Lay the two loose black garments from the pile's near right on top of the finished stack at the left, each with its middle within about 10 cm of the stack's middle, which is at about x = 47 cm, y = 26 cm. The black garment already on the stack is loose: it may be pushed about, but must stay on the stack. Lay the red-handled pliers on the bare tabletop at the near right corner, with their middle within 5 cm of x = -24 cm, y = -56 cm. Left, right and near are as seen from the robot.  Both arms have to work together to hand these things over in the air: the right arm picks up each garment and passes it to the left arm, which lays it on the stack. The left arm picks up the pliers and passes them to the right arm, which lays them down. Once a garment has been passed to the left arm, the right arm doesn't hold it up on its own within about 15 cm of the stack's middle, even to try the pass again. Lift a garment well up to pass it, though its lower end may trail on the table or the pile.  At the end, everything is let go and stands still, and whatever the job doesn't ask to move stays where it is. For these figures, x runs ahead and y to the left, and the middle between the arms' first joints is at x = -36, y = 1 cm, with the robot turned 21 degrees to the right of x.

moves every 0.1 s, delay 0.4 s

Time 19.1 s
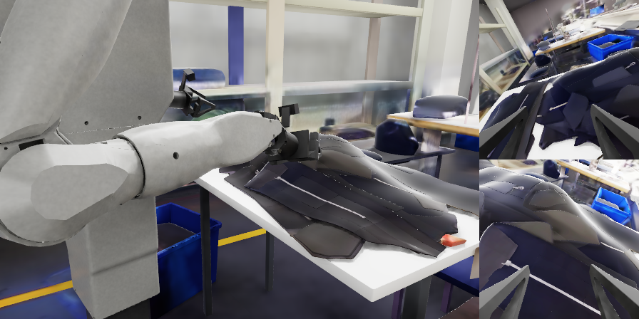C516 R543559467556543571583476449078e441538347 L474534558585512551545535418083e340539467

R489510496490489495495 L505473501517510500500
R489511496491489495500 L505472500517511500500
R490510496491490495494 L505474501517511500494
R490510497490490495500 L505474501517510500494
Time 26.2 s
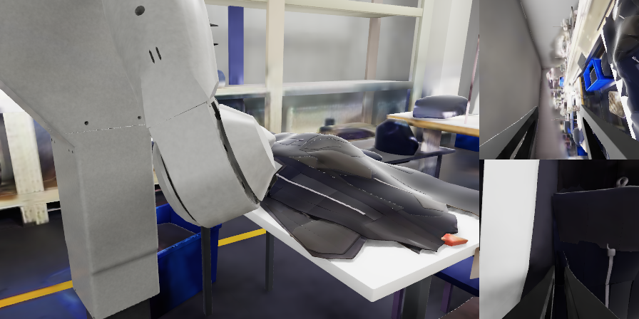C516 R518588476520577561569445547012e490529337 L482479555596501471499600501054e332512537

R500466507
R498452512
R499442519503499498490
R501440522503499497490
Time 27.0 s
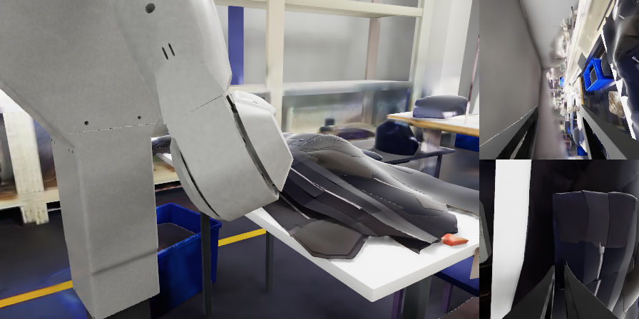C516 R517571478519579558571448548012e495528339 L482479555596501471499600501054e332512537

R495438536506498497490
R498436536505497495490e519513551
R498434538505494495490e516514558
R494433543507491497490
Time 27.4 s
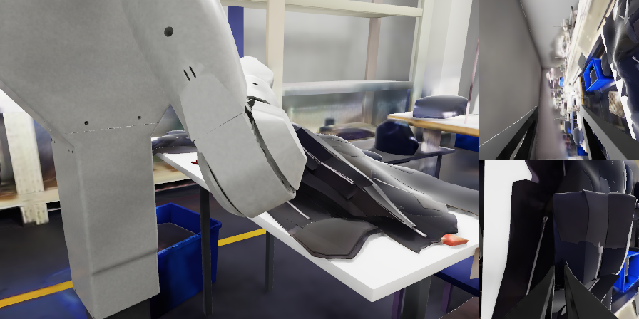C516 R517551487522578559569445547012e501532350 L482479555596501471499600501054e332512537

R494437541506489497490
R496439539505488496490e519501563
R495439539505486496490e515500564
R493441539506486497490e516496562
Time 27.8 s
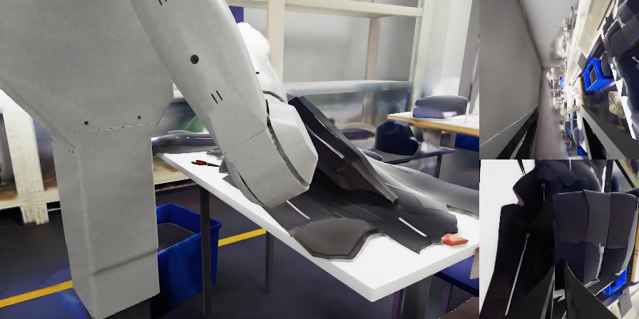C516 R515528501520575563564441549012e509537371 L482479555596501471499600501054e332512537

R495446532505486497490
R497452526503487498490
R498456523503487498490
R497456524504487498490
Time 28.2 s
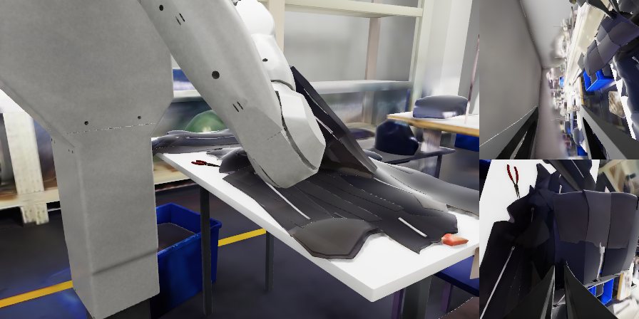C516 R512509514511572568553437558011e517536391 L482479555596501471499600501054e332512537

R496457524503487498490e531471531
R496457523503487498490e535465528
R499469514502491497490e526474517
R502481506502496498490e512487508
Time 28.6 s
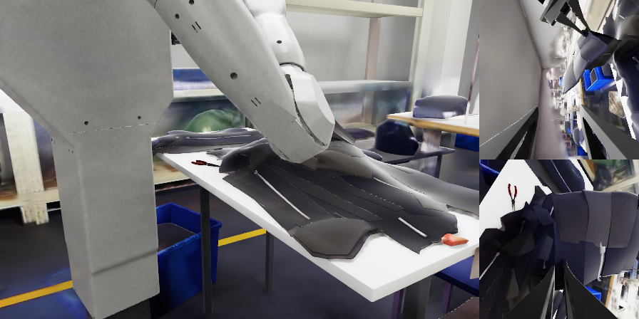C516 R512496523501571570542436564011e524531406 L482479555596501471499600501054e332512537

R500494501
R498500499
R497499499
R497498499
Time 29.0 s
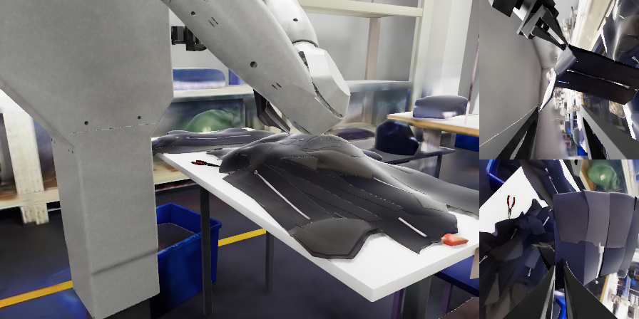C516 R511483530492570571533434568011e532522416 L482479555596501471499600501054e332512537

R498498499
R498498499
hold
hold
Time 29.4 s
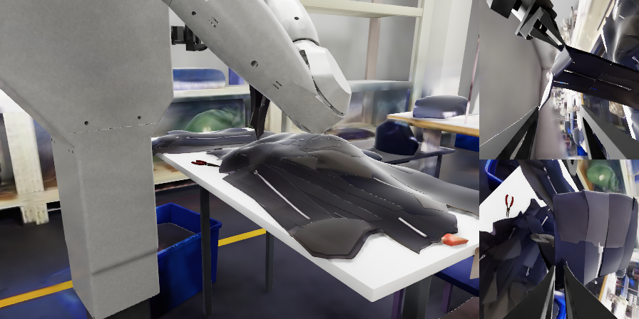C516 R511483530492569572532434568011e533521416 L482479555596501471499600501054e332512537

hold
hold
hold
hold
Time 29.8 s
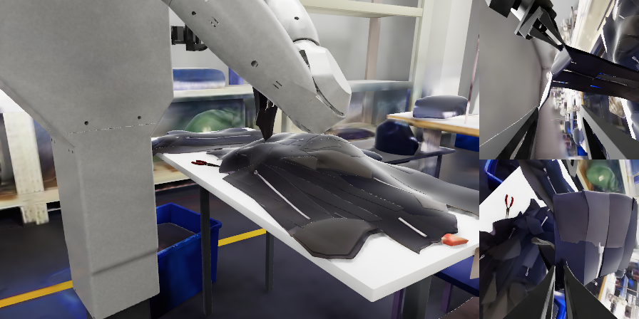C516 R511483530492569572532433568011e533521416 L482479555596501471499600501054e332512537

hold
hold
hold
hold
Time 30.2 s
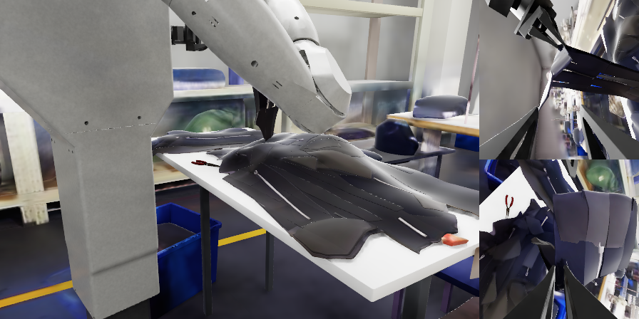C516 R511483530492569572532433568011e533521416 L482479555596501471499600501054e332512537

hold
hold
L510496494506504497500
L520492488512508495500
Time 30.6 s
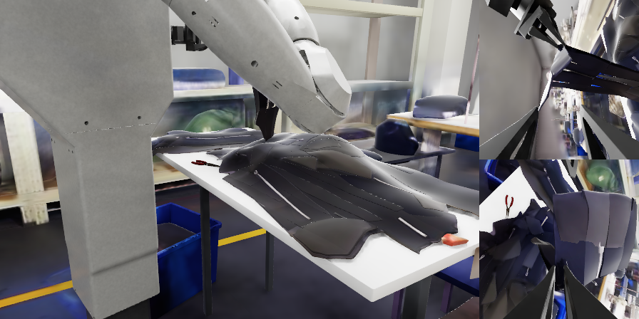C516 R511483530492569572532433568011e533521416 L482479555596501471499600501054e332512537

L525488488511507495500
L523485491508505495500e524499520
L519488493506503496500e518497517
L514494495503501499500
L511496498
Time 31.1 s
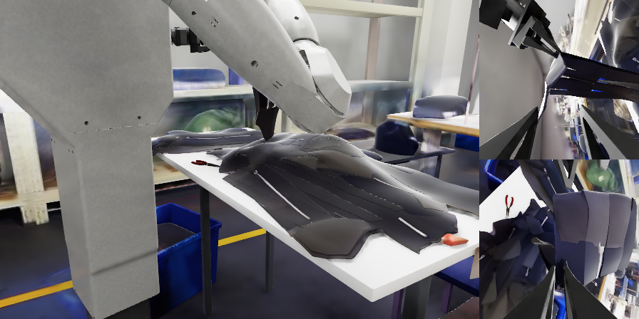C516 R511483530492569572532433568011e533521416 L487480552594502465502600510054e337513540

L510499497
L508500497
L508497498e506498505
L508498498e505497506
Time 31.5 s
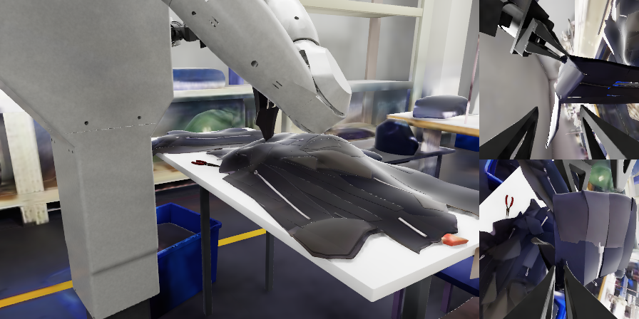C516 R511483530492569572532433568011e533521416 L494476548592501461506598516054e344513546

L507499499
L506498500
L504498500500500499460
L502499500500500499460
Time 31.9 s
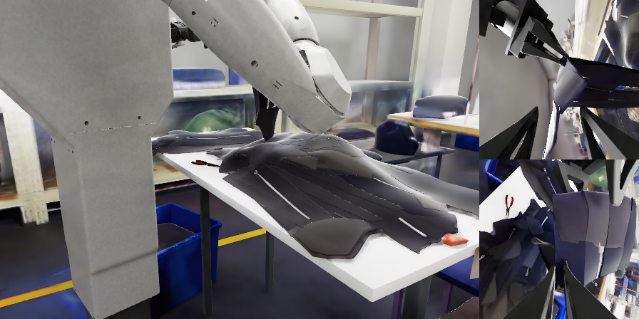C516 R511483530492569572532433568011e533521416 L497477546592501460506599515054e347514547

L501500501500499500461
L501500500500500500482
L500500499500500500491
L500499500500500500491
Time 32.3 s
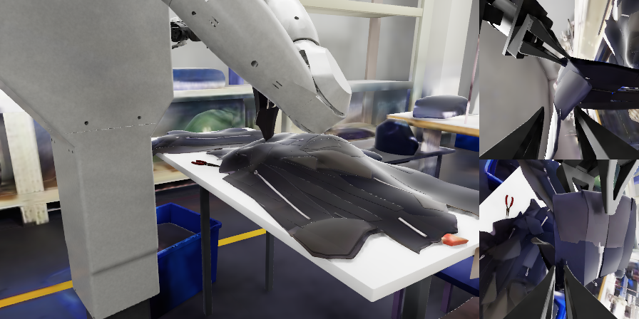C516 R511483530492569572532433568011e533521416 L499477547592501461506598516018e348513548

L500500500499500500491
hold
hold
hold
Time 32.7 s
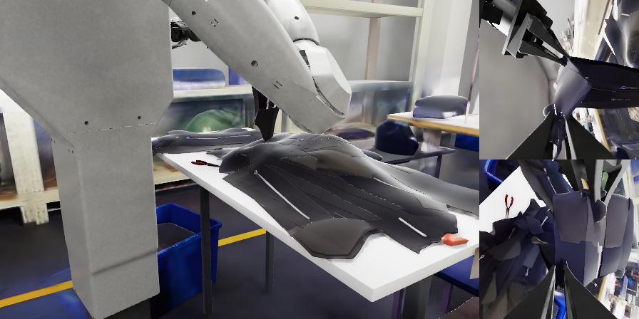C516 R511483530492569572532433568011e533521416 L499477547592501461506598516010e348513548

hold
R500500500500500500526
R500500500500500500526
R500500500500500500520
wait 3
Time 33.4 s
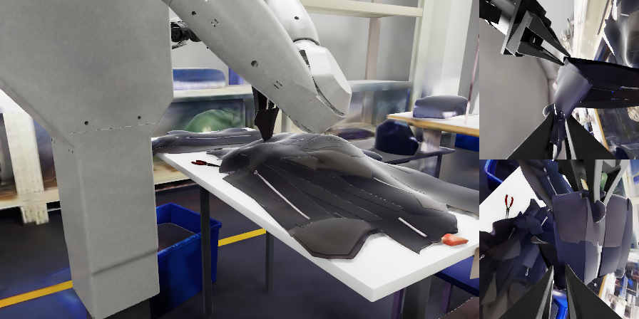C516 R511483530492569572532433568024e533521416 L499477547592501461505599516010e348513548

hold
hold
hold
R501497486
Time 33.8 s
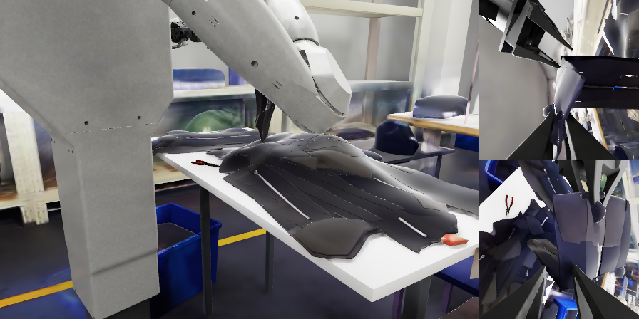C516 R511483530492569572532433568035e533521416 L499477548592501462505599516010e348513548

R503492471
R505491462e521486462
R504504473499501500500e520486461 L501499517499496501491
R504515481499503499500e512491465 L502497532497493501491
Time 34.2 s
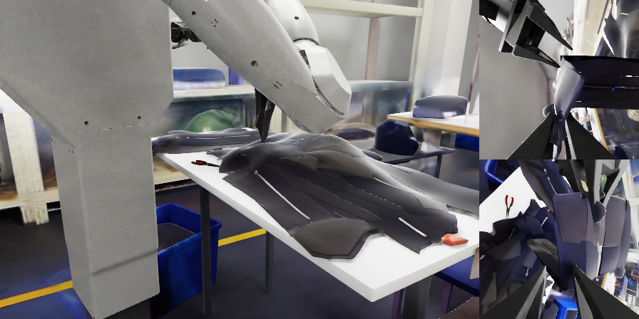C516 R511482529492569572531433567035e533521414 L499477547592501462505599516010e348513548

R502519486499503499500 L501496541496492502491
R499514492 L501498527498495502491e499492507
R498515493498501501500 L501497525498495501491
R500516491e501499479 L501496532497494501491
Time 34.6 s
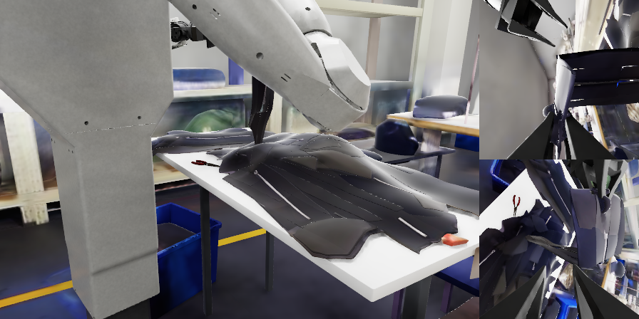C516 R512481518492568572532433567035e538519404 L499476549593500463506599514010e348513548

R500518489499502501500e500500475 L501496539496493502491
R501516490 L500496529499495502491
R500515492 L500495527499495501491
R499515492500501500500 L501496531497494501491
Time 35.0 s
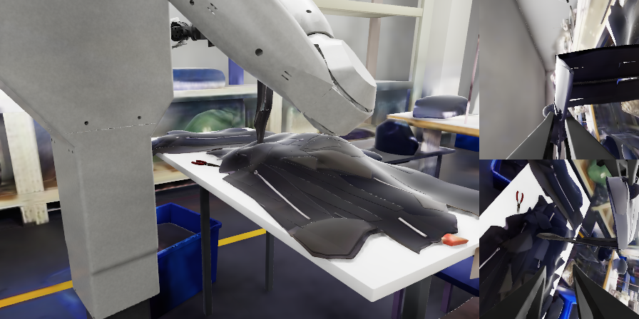C516 R512487515494568573533433566035e538519396 L500475562596499471503600507009e349511550

R498519489499502501500 L501497539496493502491
R499515491 L500498528498495502491
R500513492 L500497527500495500491
R501514491500502500500 L500497532500494500491
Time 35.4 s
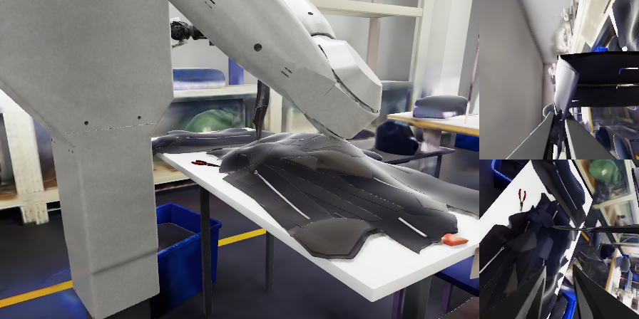C516 R512493512494569572535434566035e537520389 L500474574598499478501600503009e350510552

R501519488 L501497539500492500491
R499515491 L501498527500494501491
R498515491499501501500 L501498525500495500491
R500514491499502500500 L501500530500495500492
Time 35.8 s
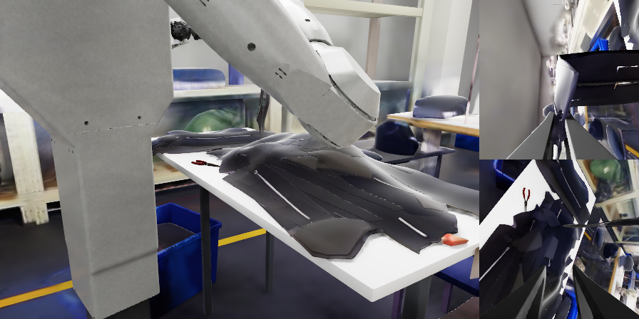C516 R512498509495569572537435566035e534522383 L500474586599500486500600501009e351509554

R500518488499502500500 L501500538501493500492
R500514492 L501500526501495500492
R499514492499501501500 L501499524500495500492
R500515491499502500500 L502500530500494500492
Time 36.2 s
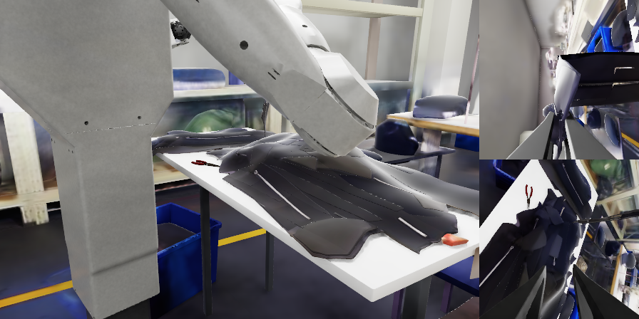C516 R512503506496570571539435566035e531523377 L500474596600501493499600500009e353509555

R500518489499502500500 L502501538500493500492
R499515491 L501500527500495500492
R499514492499501501500 L501499525500495500492
R500515491500502501500 L501501530501494500492
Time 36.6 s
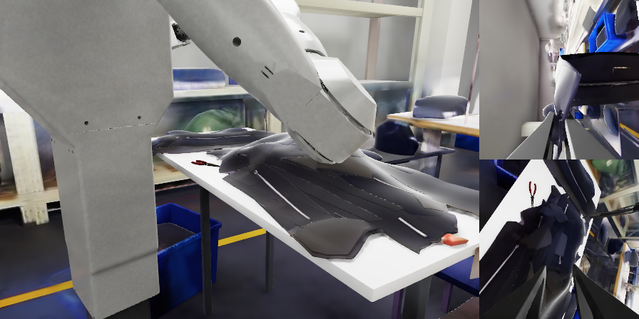C516 R512509503497571571540436565035e528524371 L501474608600501501499600500009e356509556

R500518490499502501500 L502500538501493499492
R497516491 L501500526500495500492
R498513493499501500500 L501499524500496500492
R499515493500502500500 L501500530501495500492
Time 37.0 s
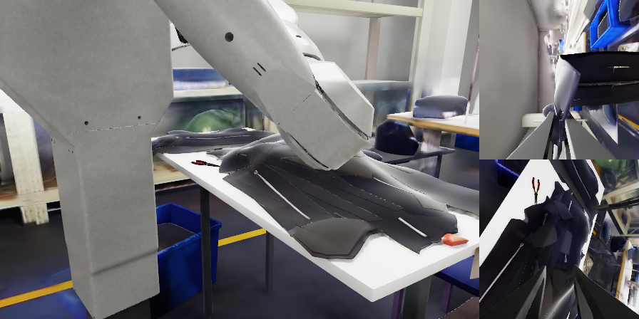C516 R512514500498571571542437565035e526525366 L501475620600501509499600500009e360509558

R498520490 L501500539500493500492
R497516492 L501500525500495500492
R498515493499502500500 L502499524500495500492
R499516494 L502499530501494500492
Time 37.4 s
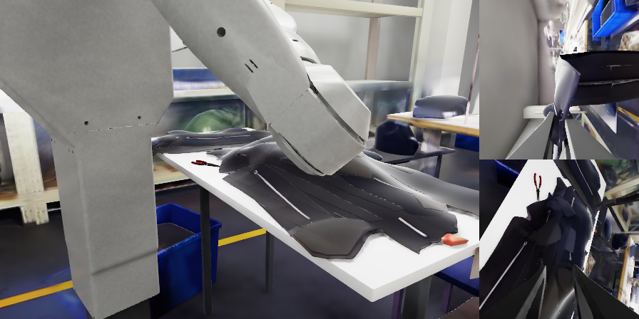C516 R512520497500571570544437564035e523525360 L501476632599501516499600500009e365508560

R497521492499502501500 L501500539500493500492
R497516493 L500498526500495499492
R497515494498502501500 L501497525501495499492
R498517494498503501500 L502499530501494500492
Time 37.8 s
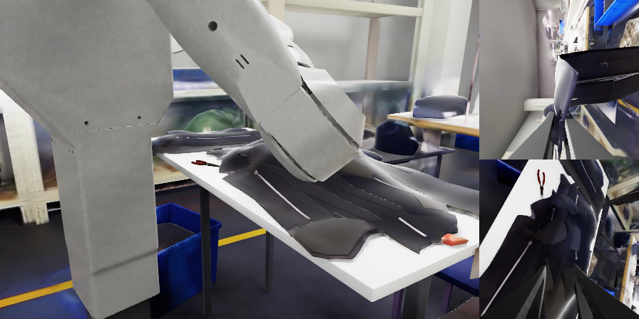C516 R511525495501571570545437563035e519525355 L502477643597501524499600500009e370508561

R497521494498504501500 L502501538500493500492
R496517494498503501500 L500497525500495499492
R496517495498504502500 L495508517500496500492
R497519495499505502500 L491520516500496502492
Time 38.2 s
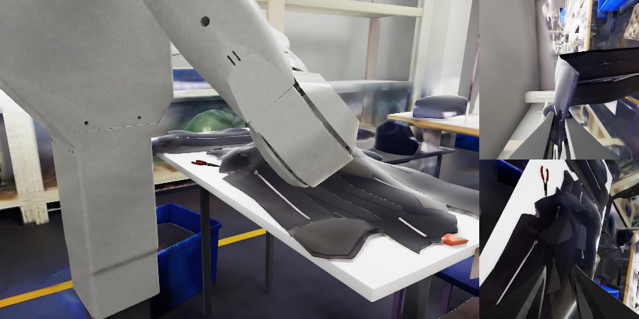C516 R510531493502572570547438563035e516525352 L502478655595501532499600500009e376507563

R497520495499505501500 L489527518499496503492
R492523494497505502500e479510496 L486532508498498504492
R493522496498506502500e478512498 L485533497498500503492
R492522497498506503500 L483536493499500504492
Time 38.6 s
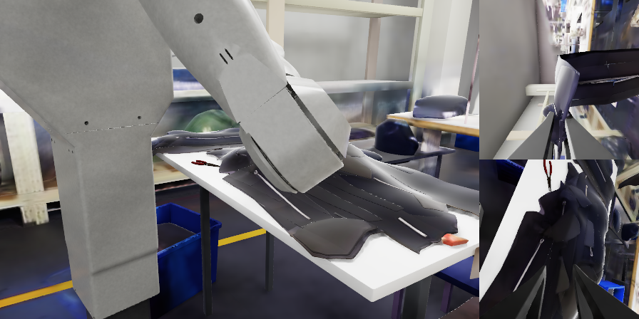C516 R509537491505573568551440561035e512526349 L501479665592500538500600501009e381506565

R495514497499503502500 L486524497499499503492
R496513498499503502500 L483520496499499503492
R496517498498505502500e479510500 L479522493499500503492
R495522497498506502500e473513501 L475525491500500504492
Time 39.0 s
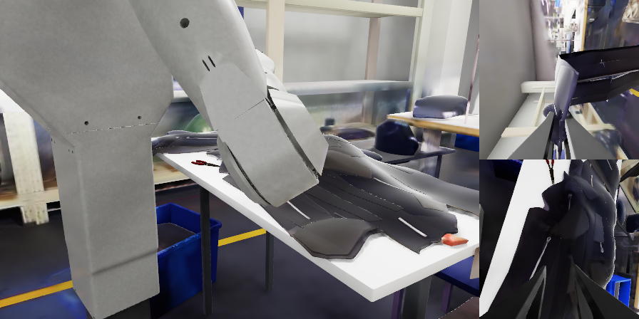C516 R507547489509575566558443558035e505529347 L496493667591505540495600498009e377508563

R492515499499504502500 L481520496500499504492
R493515498499503502505 L481522493499500504492
R496516499499504501505 L477523490498500504492
R496520498498506501500e472511502 L473522488499500504492
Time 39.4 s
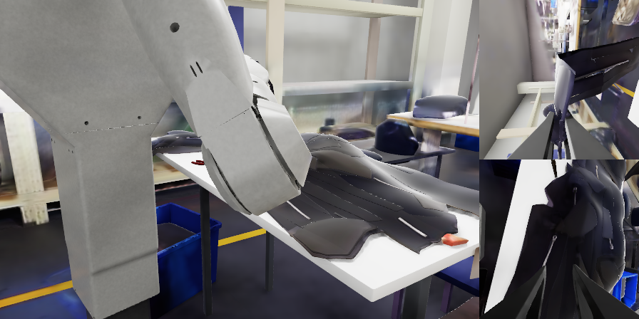C516 R507552488511576564561444556035e501531347 L491500664591507540493600497009e371510560

R495514498498504502500e472511503 L479516495500499503492
R490515499499504503500 L480520493499499504492
R492518499499505502500 L478522489498500504492
R494521499498505502500 L474521487499500504492
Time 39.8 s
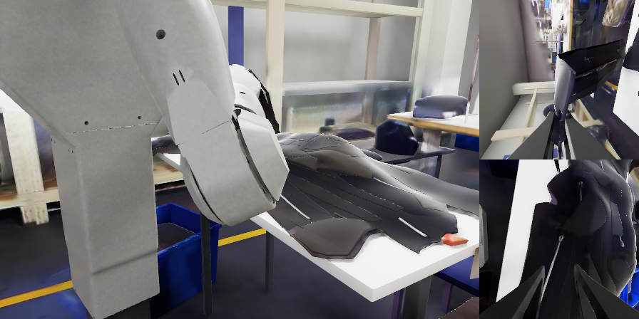C516 R505558488514577562565445553039e494534347 L483508660591512540489599495009e362511557

R494515498498503502500e473508504 L480518494500500504492
R493514499499503502500e467509504 L481520493499500504492
R492518499499505502500 L478521490499500504492
R490521499498505503500 L474521487499500504492
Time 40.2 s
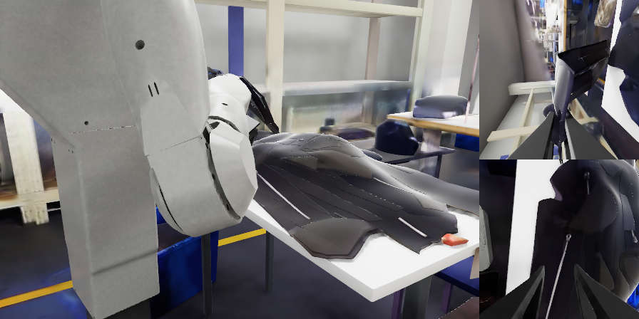C516 R503565487517579559570448549039e483538348 L474516655590516540485599494009e353510553

R494514499499504502500e474505504 L480519492499500504492
R496513499499504501500e469506505 L481521492498500504492
R492518499499505502500 L478521490499500504492
R490522499498505503500 L474521488499500504492
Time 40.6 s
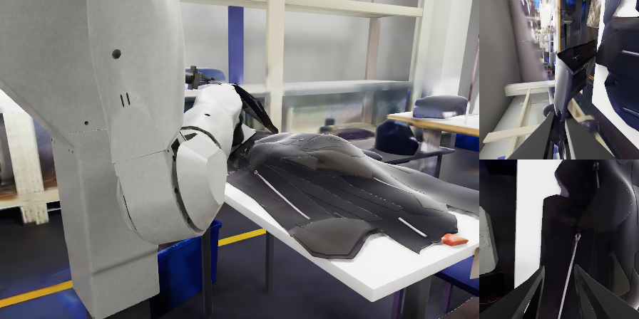C516 R500571487517580557574451547039e474541350 L467524651590521539481598492009e345509550

R494515499499503502500 L481519492499500504492
R497505500e477503506 L481522491499500504492
Re476503506 L478522489499500504492
R497500500 L474522488499500504492
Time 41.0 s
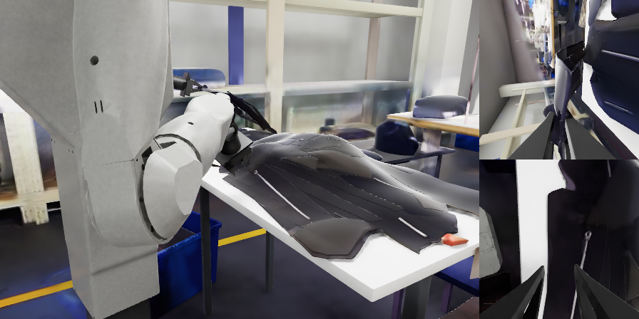C516 R499577486520581555577453543039e464542351 L459532647589525539477597490009e338508546

R495500501 L481520492499500504492
L482521491499500504492
Re484501505 L478521490499500504492
Re481502506 L474521488499500504492
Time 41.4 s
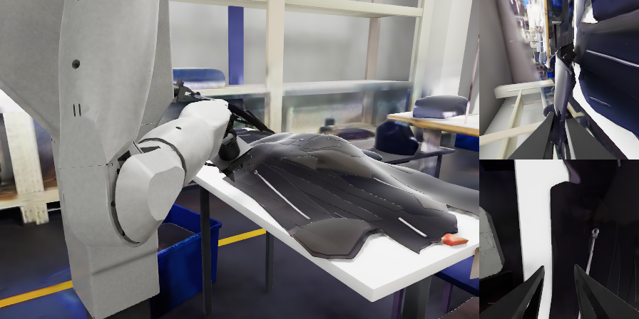C516 R499579487521582554578453541039e458543353 L451539643588529539474596488009e332506543

R498500501 L482520490499500505492
R497501500 L482522489498500505492
R502500499 L478523489498500504492
Re487501505 L474522489499501504492
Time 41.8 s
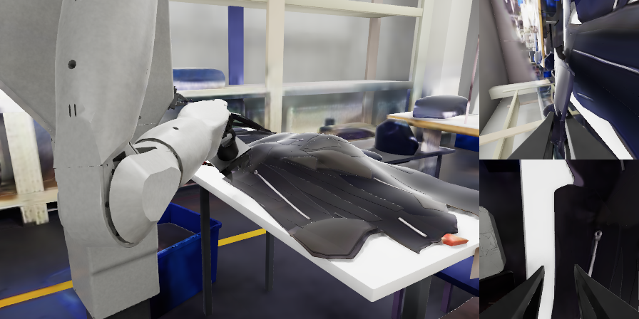C516 R499579486521582554578453541039e456543353 L443546640586532539470595487009e326504539

Re485501505 L481519491499501504492
L482521489499501504492
R497500501 L478522488499500504492
L476523488499500504492
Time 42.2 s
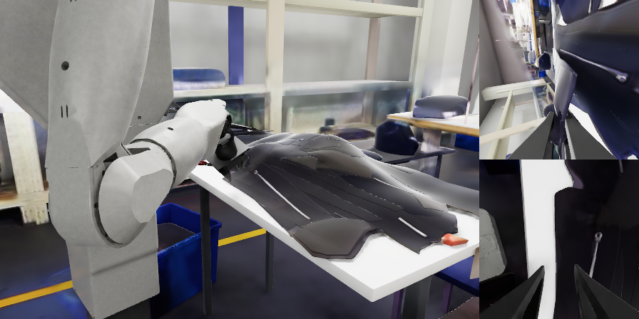C516 R498579486520582554578453542039e453543354 L436554636585537538466593485009e322503536

L481520490498500504492
L485518490498500503492
Re491500504 L486515492499500503492
Re490501504 L487513494
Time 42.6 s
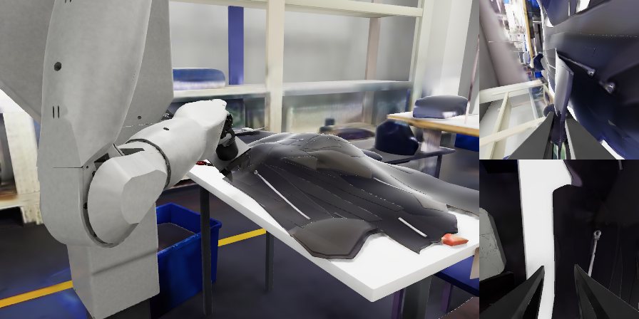C516 R498579486520582554578453541039e451544355 L428561632583541538462591484009e318501533

L488512494499501502492
L490510495
L492508496499500502492
L493507497
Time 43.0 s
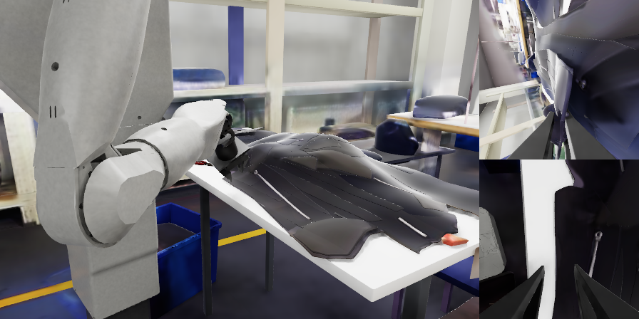C516 R498579486520582554578453542039e450544355 L424567629582544537460590483009e316501531

L493507497
L492509496500500503492
L492510496499500503492
L493508497
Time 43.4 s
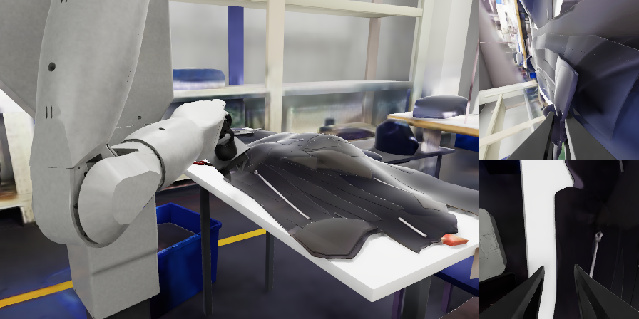C516 R498579487520582554578454542039e448544356 L421569627582544536459590482009e315500530

L495507498499500502524
L495507498500500502524
L496506499500500502518
L497505498
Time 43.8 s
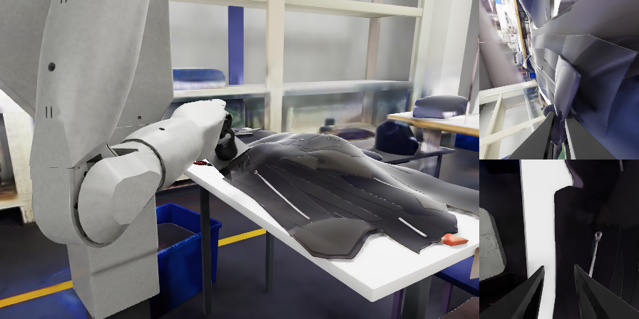C516 R498579486520582554578453542039e448544356 L420570626582545536459590482009e314500529

L498503499
L499502500
hold
hold
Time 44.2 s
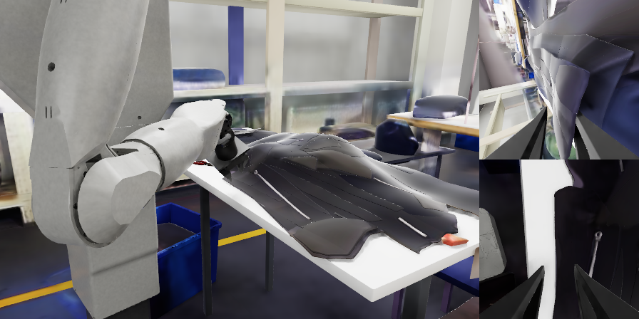C516 R498579486520582554578453542039e448544356 L419571626581546536458589482031e314500529

hold
hold
hold
R502508512500499500500 L495500497
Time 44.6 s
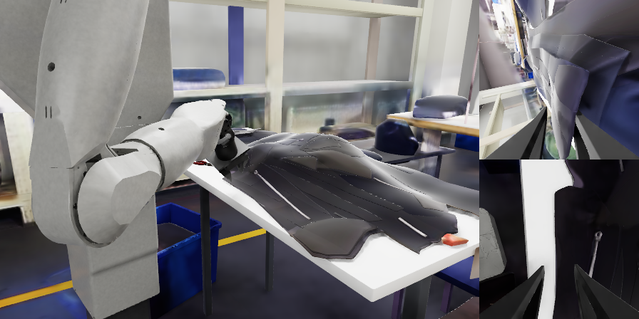C516 R498579486520582554578453542039e448544357 L419572626581546536457589482031e314500528

R503516525500498500500 L490499495
R504512522 L490500496
R504507516 L490500495
R504509510 L490498494
R502513508 L489495495
R502512507 L489496494
R502506508 L493490494
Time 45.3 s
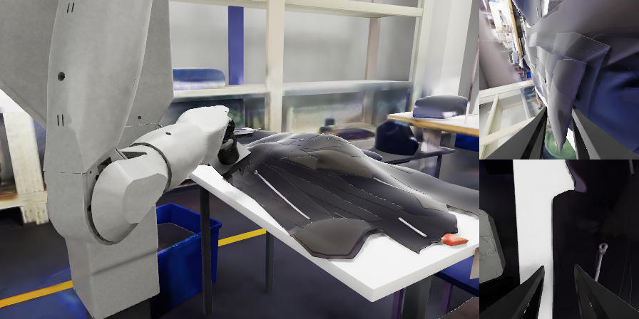C516 R499583494519581555578453542039e449546362 L415573625580548537456588481031e312499527

R501504506 L496485496e495504486
R500504503500499500490 L498483497e497508484
R499505502500499500490 L498485496
R500505502500500500484 L499485495
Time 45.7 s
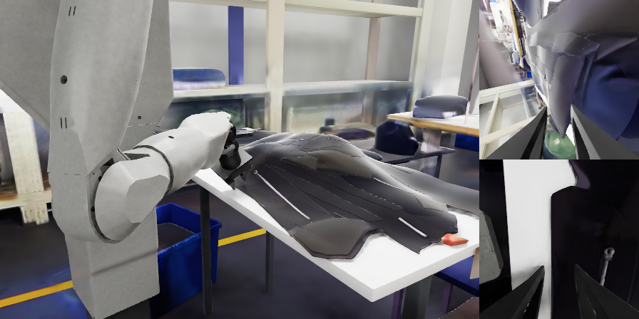C516 R500588495520582554577453543039e449547365 L411570623580547537456588482031e309497524

R500505501500500500489 L498483497e498508487
R500504501500500500477 L498484499e501513485
R500503501500500500482 L500487498
R500502501500500500491 L501491497
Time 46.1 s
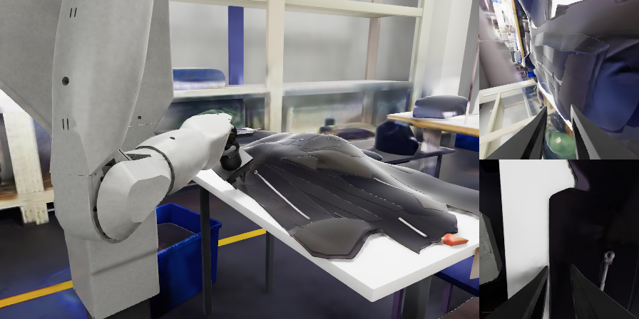C516 R500589496519582554577453543026e450547365 L410564623580547537457588482031e308499520

R500502501500500500491 L501492500e505514490
R500502501500500500491 L500491502e507518488
L502491500
L502491498
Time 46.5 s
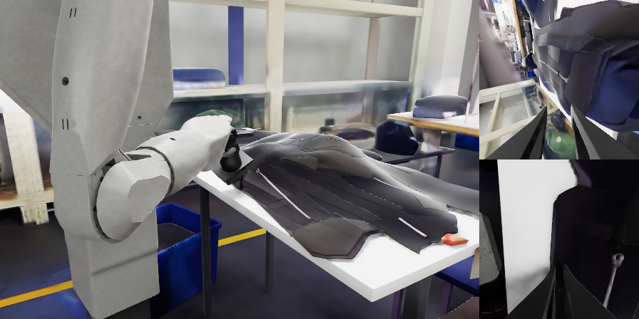C516 R500590496520582554577453543010e449547365 L409560622580547537457588481031e307501515

L500489500
L500490501e506512492
L501496500e507513492
L502497500
